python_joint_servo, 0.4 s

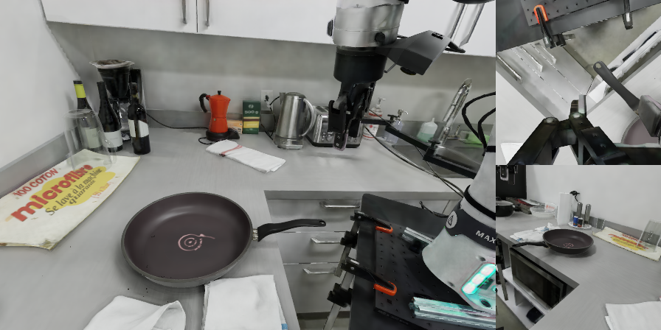R joints -2 -43 18 -161 1 112 26, 283 38 329, -7 -20 -98, 28 94 -21, 55. Camera 273 515 482, 36 -82 -46, -90 -43 7
arm.servo_j([-0.039, -0.758, 0.306, -2.804, 0.012, 1.958, 0.460])
arm.gripper.move(0.055)

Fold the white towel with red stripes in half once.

arm.servo_j([-0.338, -0.516, 0.178, -2.710, -0.077, 2.169, 0.562])
arm.gripper.move(0.049)
